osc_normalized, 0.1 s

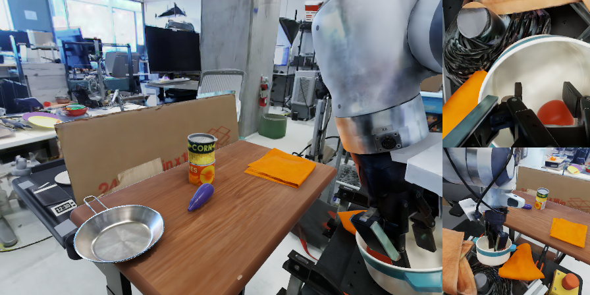R 227 45 61, -41 -17 -90, 37 87 -33, 49. Camera 261 417 303, 60 -71 -36, -75 -66 5

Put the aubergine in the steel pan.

[0.046, 0.019, 0.098, 0.000, 0.000, 0.000, -0.09]
